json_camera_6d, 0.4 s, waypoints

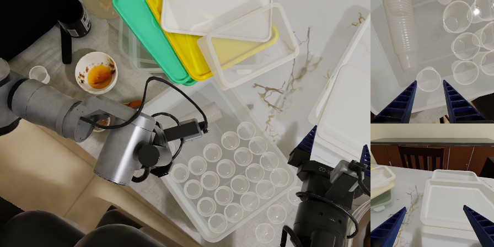R 311 32 787, 36 -84 41, 93 37 -8, 103. L -50 62 917, 22 9 97, 33 93 -16, 49. Camera 965, 0 -17 -99
{"right": {"position": [0.311, 0.032, 0.787], "rotation": [0.082, -0.408, -0.909, 0.927, 0.366, -0.080], "gripper": 0.103}, "left": {"position": [-0.050, 0.062, 0.917], "rotation": [0.918, -0.356, -0.173, 0.330, 0.930, -0.161], "gripper": 0.049}}

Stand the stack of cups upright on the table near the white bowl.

{"right": {"position": [0.311, 0.032, 0.787], "rotation": [0.082, -0.408, -0.909, 0.927, 0.366, -0.080], "gripper": 0.103}, "left": {"position": [-0.020, 0.015, 0.884], "rotation": [0.901, -0.381, -0.207, 0.388, 0.922, -0.008], "gripper": 0.055}}
